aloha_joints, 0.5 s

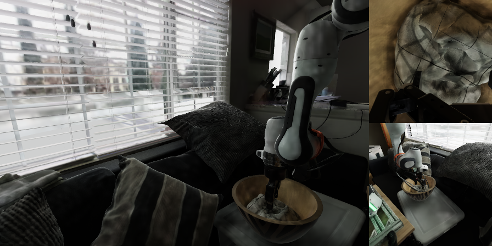R joints 0 30 3 -150 10 180 -14, 396 12 263, 0 4 -100, -10 99 4, 88. Camera 212 701 732, 67 -71 -21, -73 -68 -3
[-0.005, 0.523, 0.050, -2.617, 0.183, 3.138, -0.251, 1.00]

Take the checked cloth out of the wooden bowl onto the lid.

[0.001, 0.572, 0.043, -2.584, 0.182, 3.154, -0.249, 0.28]
